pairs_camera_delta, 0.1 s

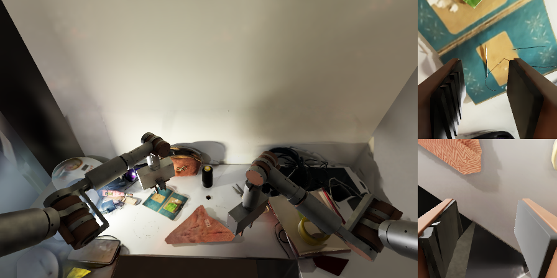R 128 323 725, 0 78 63, 79 -38 48, 39. L -219 224 898, 0 78 63, -83 34 -43, 28. Base. Camera 810, 1 -78 -63

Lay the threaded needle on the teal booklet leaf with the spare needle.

R: position x=+0 y=+0 z=+0 grip=-1 | L: position x=+16 y=-5 z=-33 rotation rx=+0.2 ry=-0.2 rz=-0.4 grip=+1 | base forward=+0 left=+0 turn_left=+0.0
